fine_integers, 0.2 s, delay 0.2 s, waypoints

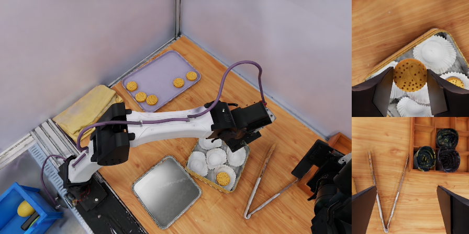R 468 -196 274, 82 -7 -57, 5 -98 19, 86. L 462 29 105, 52 -16 -84, -31 -95 -2, 48. Camera 156 2 764, 31 30 -90, 71 -71 0
46828,-19627,27354,26526,1992,13797,8620,46185,2911,10493,29086,-4748,8540,4762

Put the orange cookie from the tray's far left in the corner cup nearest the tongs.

46834,-19638,27376,26520,1985,13805,8620,45558,-1588,9697,28421,-5941,8663,3664
